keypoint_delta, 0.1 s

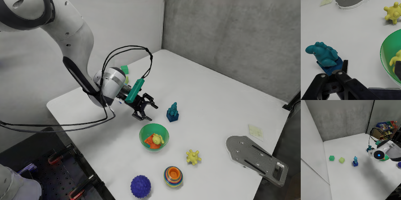R 34 620 545, 81 54 -21, -40 26 -88, 76. Camera 750, 2 69 72, 100 -2 0

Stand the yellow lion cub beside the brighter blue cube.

R496462464487531490450542504
